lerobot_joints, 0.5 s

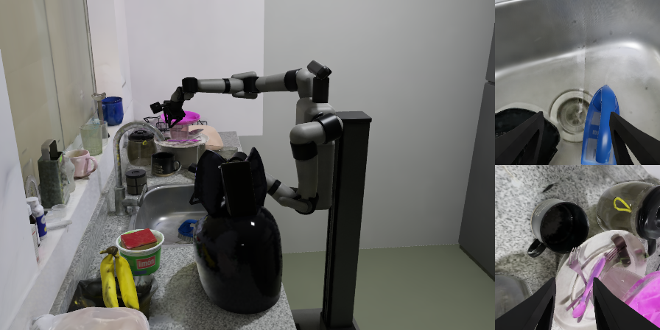R joints -69 39 -46 -80 1 86 -47, 614 -351 254, 33 -35 -88, 39 -80 46, 32. L joints 15 0 -28 -136 -7 77 7, 511 19 51, 71 -20 -68, -27 -96 0, 57. Torso joints 652. Base. Camera 483 1761 821, -10 -93 -34, -99 10 0
{"right_j1.pos": -69.2, "right_j2.pos": 39.5, "right_j3.pos": -46.2, "right_j4.pos": -79.9, "right_j5.pos": 1.5, "right_j6.pos": 85.8, "right_j7.pos": -46.9, "right_grip.pos": 35, "left_j1.pos": 15.0, "left_j2.pos": -0.1, "left_j3.pos": -27.8, "left_j4.pos": -135.6, "left_j5.pos": -7.2, "left_j6.pos": 76.9, "left_j7.pos": 6.6, "left_grip.pos": 63, "t1.pos": 652.2, "forward.pos": 0.0, "left.pos": 0.0, "turn_left.pos": 0.0}

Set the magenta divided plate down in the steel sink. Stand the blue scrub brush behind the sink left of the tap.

{"right_j1.pos": -78.9, "right_j2.pos": 45.0, "right_j3.pos": -60.3, "right_j4.pos": -78.0, "right_j5.pos": 7.7, "right_j6.pos": 81.0, "right_j7.pos": -47.9, "right_grip.pos": 36, "left_j1.pos": 18.6, "left_j2.pos": -4.0, "left_j3.pos": -30.2, "left_j4.pos": -131.3, "left_j5.pos": -14.3, "left_j6.pos": 74.5, "left_j7.pos": 4.6, "left_grip.pos": 64, "t1.pos": 652.2, "forward.pos": 0.0, "left.pos": 0.0, "turn_left.pos": -0.1}
